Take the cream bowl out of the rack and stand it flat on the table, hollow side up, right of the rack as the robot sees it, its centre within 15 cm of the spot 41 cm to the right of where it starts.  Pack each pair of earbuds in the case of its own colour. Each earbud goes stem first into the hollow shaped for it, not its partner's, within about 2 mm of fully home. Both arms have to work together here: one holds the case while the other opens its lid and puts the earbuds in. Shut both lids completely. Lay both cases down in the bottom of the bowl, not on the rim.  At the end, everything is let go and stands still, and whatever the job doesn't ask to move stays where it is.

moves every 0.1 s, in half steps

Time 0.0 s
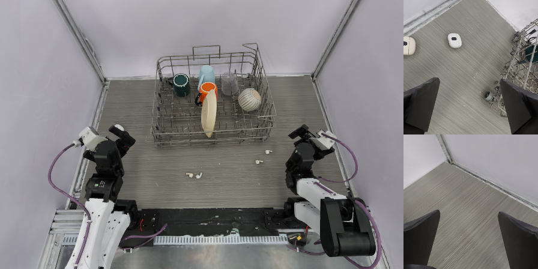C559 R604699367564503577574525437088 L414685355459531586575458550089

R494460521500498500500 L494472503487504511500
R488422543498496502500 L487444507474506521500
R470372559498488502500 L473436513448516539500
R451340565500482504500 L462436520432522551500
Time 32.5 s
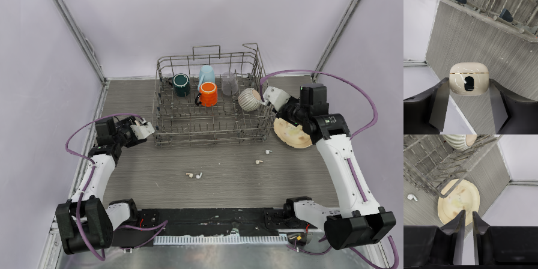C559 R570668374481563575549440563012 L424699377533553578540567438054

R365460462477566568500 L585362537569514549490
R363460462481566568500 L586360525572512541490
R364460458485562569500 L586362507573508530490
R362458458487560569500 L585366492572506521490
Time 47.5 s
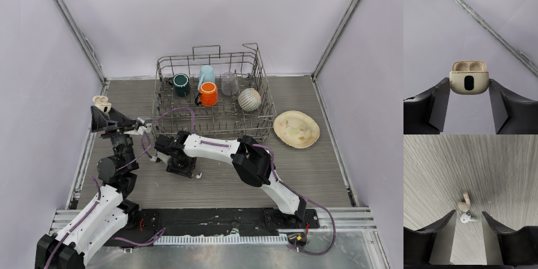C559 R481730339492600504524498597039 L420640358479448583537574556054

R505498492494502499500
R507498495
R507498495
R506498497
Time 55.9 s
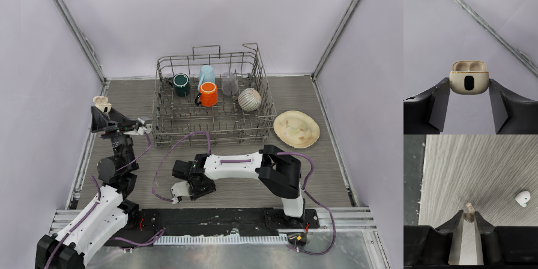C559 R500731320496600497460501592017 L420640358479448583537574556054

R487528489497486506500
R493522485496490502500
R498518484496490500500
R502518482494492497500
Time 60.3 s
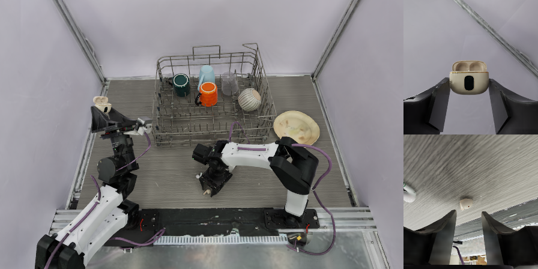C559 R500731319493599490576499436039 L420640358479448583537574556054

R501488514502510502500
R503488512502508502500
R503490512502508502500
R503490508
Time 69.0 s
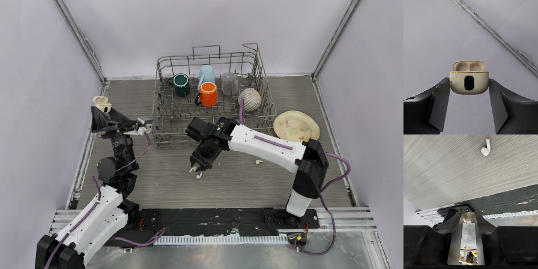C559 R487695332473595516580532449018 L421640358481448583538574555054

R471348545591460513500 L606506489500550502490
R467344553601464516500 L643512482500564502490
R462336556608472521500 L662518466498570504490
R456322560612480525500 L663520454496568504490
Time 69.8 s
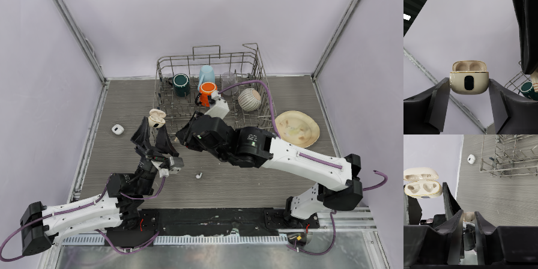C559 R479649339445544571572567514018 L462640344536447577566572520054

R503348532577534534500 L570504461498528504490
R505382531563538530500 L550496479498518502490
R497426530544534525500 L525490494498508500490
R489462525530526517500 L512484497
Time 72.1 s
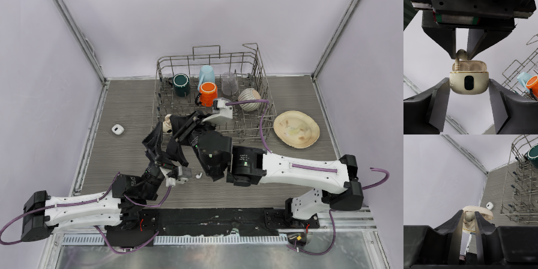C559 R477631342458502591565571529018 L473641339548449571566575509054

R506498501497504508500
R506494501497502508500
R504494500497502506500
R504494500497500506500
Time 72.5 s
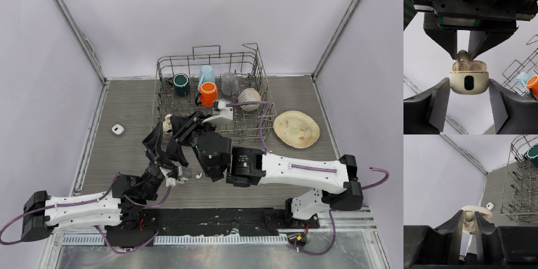C559 R477632342459502591564572527018 L473641339548449571566575509054

R504494500
R504494500
R504496500
R504496500
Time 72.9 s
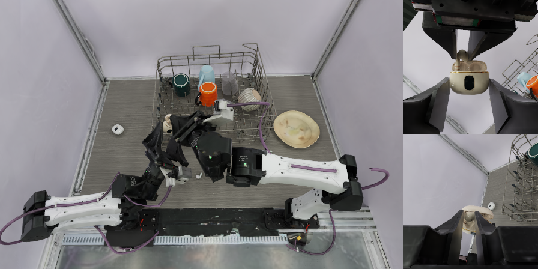C559 R477632342459502591562573527018 L473641339548449571566575509054

R504496500
R504496500
R504496500
R504496500
R504496500
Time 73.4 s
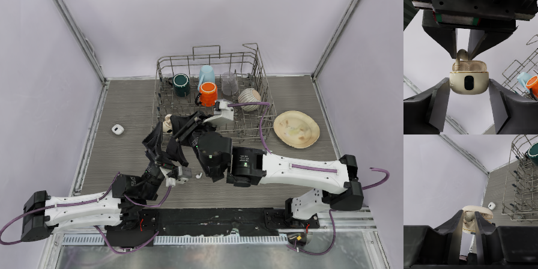C559 R477631342459502591562574527018 L473641339548449571566575509054

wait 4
R494502497
R490506497500502502500
R486510497
R480514496
R476518496
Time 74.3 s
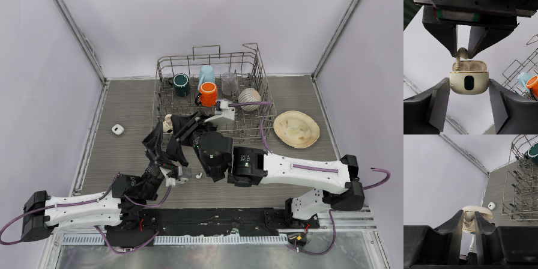C559 R478631342459502591562573527018 L473641339548449571566575509054

R473522493
R472526495
R474526495
R478524498
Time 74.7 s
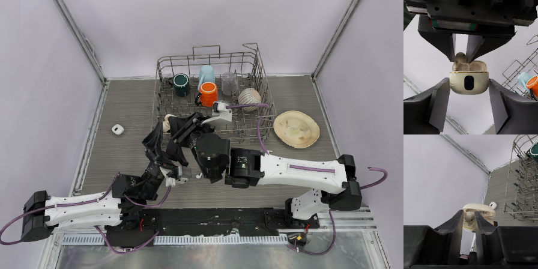C559 R476632342459501591562574527018 L473641339548449571566575509054

R482522498
R482522498
R482524498
R482524498
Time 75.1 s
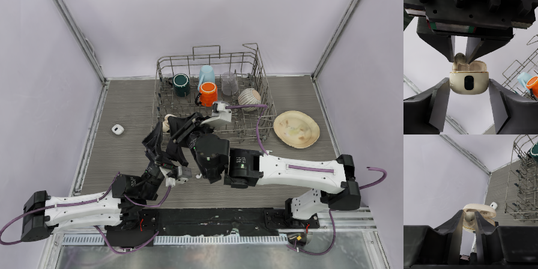C559 R475632342459501591561574527018 L473640339548449571566574509054

R484522496
R490516497
R498506500
hold
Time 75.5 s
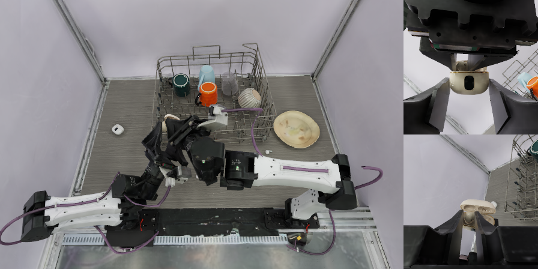C559 R474634341460501592561574526018 L472640339548449571566574509054

hold
hold
hold
hold
R500502500500500498514
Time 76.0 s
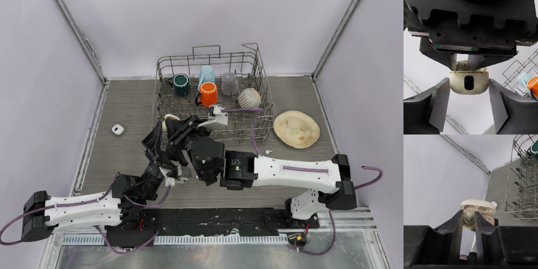C559 R474634341460501592561575526019 L472640339548449571566574509054

R500502500500500498505
hold
R500502500500500498495
hold
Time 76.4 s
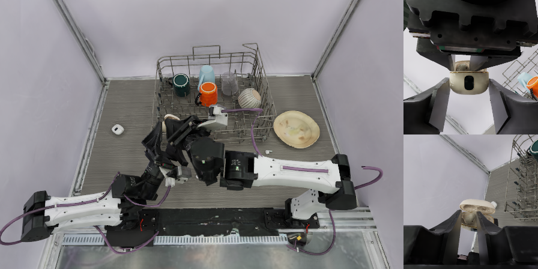C559 R474635341460501592562574526024 L472640339548449571566574509054

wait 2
R502500500
hold
R508494501
R514488501
R527476495
R539464490500500496500
R567448473504500484500
R593432455509500475500
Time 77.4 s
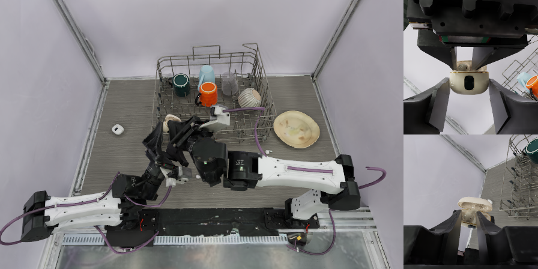C559 R477635339459504591566570527024 L473641339549449571565575509054

R622438468517498449500 L496498500
R642452490524500426500 L496498500
R646488523528500402505 L496498500
R637522540528498386505 L496498500
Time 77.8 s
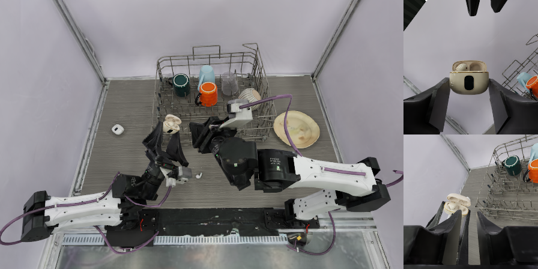C559 R491629335457507590580549534024 L473641339549449571566575509054

R623552553527494374506 L496498500
R613566554521488369500
R606574549515478369500
R602578544511474368500
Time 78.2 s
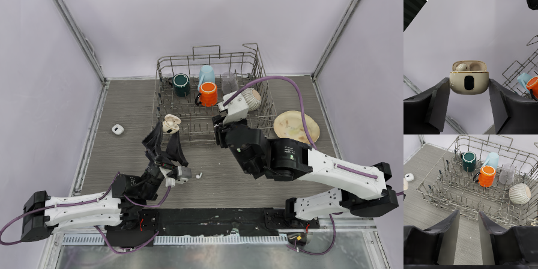C559 R510639344464523591591485539030 L473640339548449571566574509054

R598586540505468370500
R595590536499464371500
R589594533491458374505
R587594531484454378505
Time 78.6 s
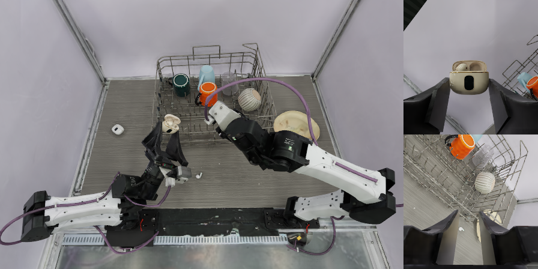C559 R524653351473545585559438552032 L472640339548449571566574509054

R582598526475448385506
R576604522469442388500
R569614517460436394500
R565624513452432397500
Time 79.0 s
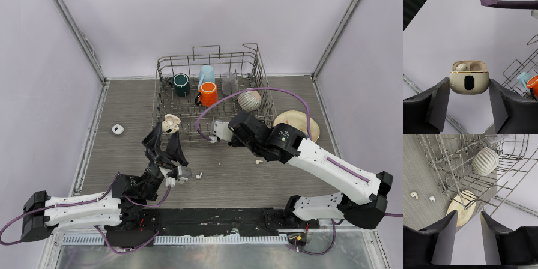C559 R536669355487569571506429571036 L472640339548449572566574509054

R560636506443428406500
R556644502436424415500
R551660493431424429500
R546670486428424440500
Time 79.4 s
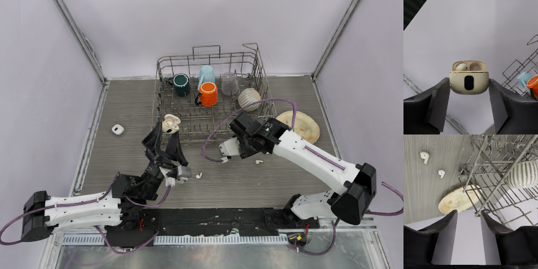C559 R545689356502588547462457582036 L472640339548449572566574509054

R538670480434432457500
R530666479441440470500
R520644482459456486500
R511626489474468495500
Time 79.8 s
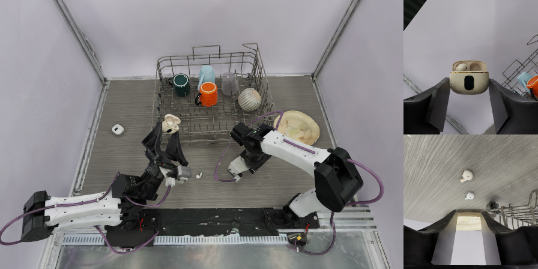C559 R553719351516598514433500574036 L472640339548449572566574509054

R504592496488478503500
R500566504497488508500
R495534512501494508500
R495514514503498508500
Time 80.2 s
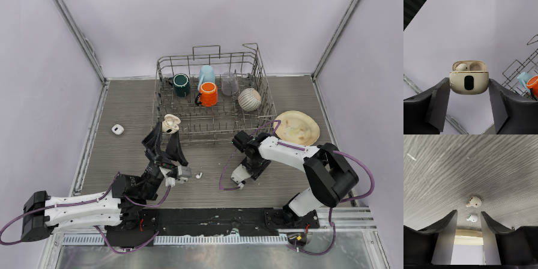C559 R555729349515598511428504569036 L472640339548449572566574509054

R497504512
R499502506
R504502502
R504502500
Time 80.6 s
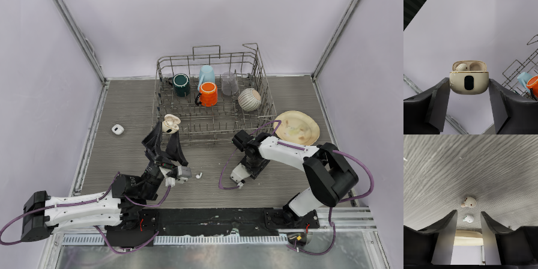C559 R554729351513598512427501568036 L472640339548449572566574509054

R504500500
hold
hold
hold
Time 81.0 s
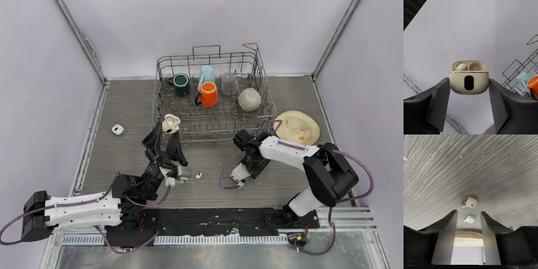C559 R554730351513599512427501569036 L472640339548449572566574509054

hold
R494508495500496500500
R487516493500492500500
R487526493500492500500
R488532497500492500500
R488530501500494500500
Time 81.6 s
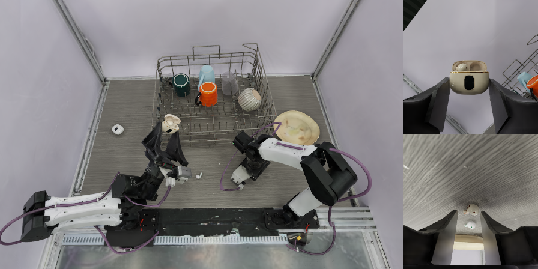C559 R554733350513599511427502568036 L472640339548449572566574509054

R488524501
R488512503
R488508501
R490504499
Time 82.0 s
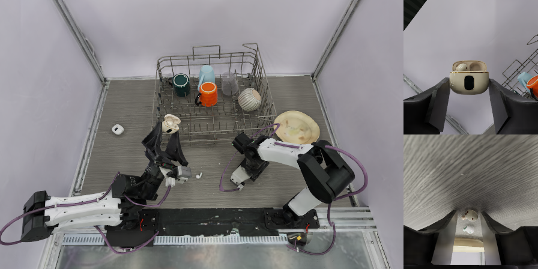C559 R554735350512599512426501568036 L472640339548449572566574509054

R492504499
R492504497
R492504497
R492504497
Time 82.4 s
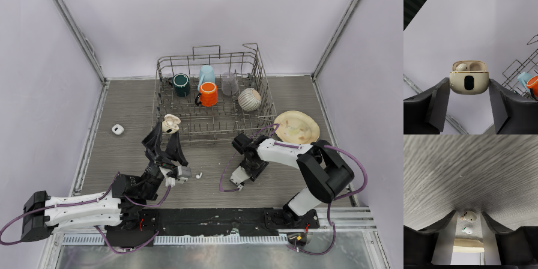C559 R553735351512599512426501567036 L472640339548449572566574509054

R496504498
R498502498
R498502498500500500487
R498502498500500500487
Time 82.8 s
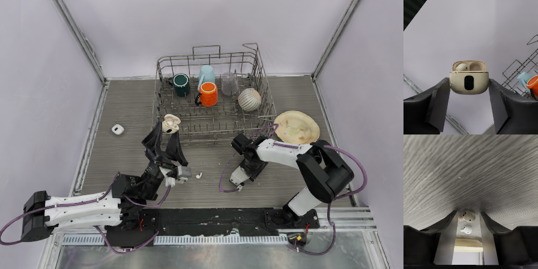C559 R552735351512598513425501566029 L472640339548449572566574509054

R500502498500500500490
R505502494
R505502494
R505502494
R505502494498500498489
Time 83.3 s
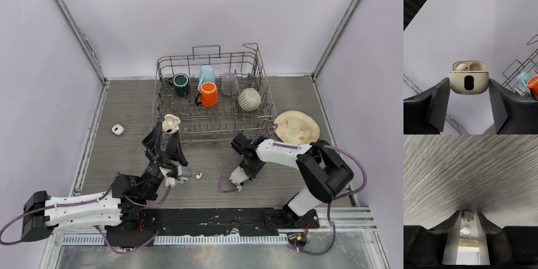C559 R552735351512598513425500566023 L472640339548449572566574509054

R505502494498500498489
R507502495498500498492
R507502495
R507502495
R507502495
R507502495498500498506
R505502494
R505494494
R505486494
R505480494
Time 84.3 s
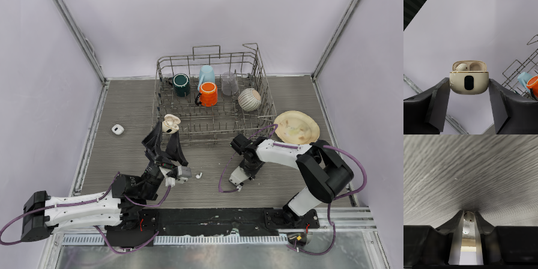C559 R552735351512598513425500566017 L472640339548449572566574509054

R505474494
R502476496
R498476502
R493476509504502504500
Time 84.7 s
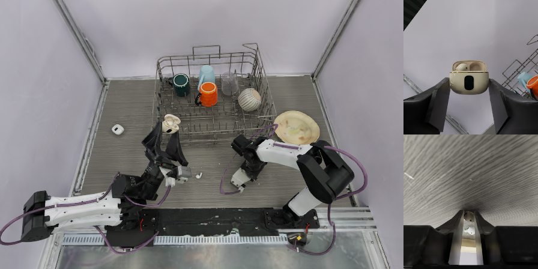C559 R554735348515598510425505565017 L472640339548449572566574509054

R491476513506502505500
R488476515508502505500
R488476517508502505500
R486478519507502507500
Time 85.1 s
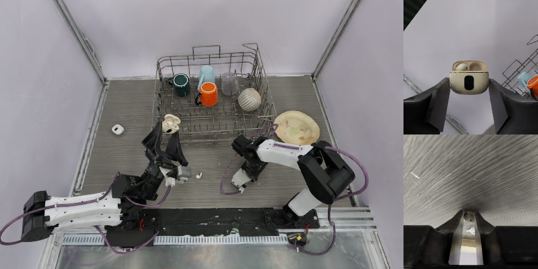C559 R554734348515598509425506566017 L472640339548449572566574509054

R486480521509500507500
R486486517508500505500
R493492509
R497498508
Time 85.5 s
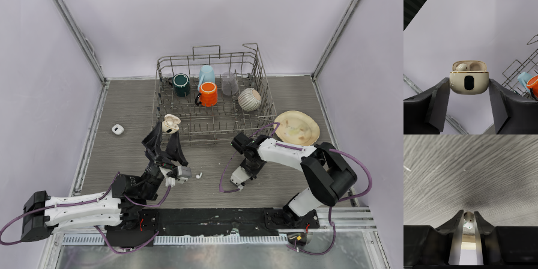C559 R553732350513599512425502566017 L472640339548449572566574509054

R498500504
hold
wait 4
R494480481500514502500
R490456463500526504500
